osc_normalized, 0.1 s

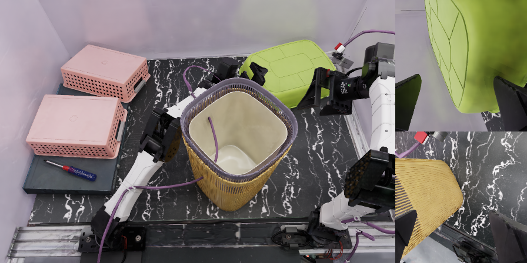R 310 -290 248, 42 52 -74, 13 -84 -52, 92. L 537 -187 100, 23 -90 -36, -19 32 -93, 92. Camera -193 23 952, 52 2 -85, -1 -100 -3

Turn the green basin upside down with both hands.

[-0.001, 0.001, 0.003, 0.003, -0.002, 0.001, -0.99, -0.003, -0.001, -0.008, 0.006, 0.000, 0.002, -1.00]
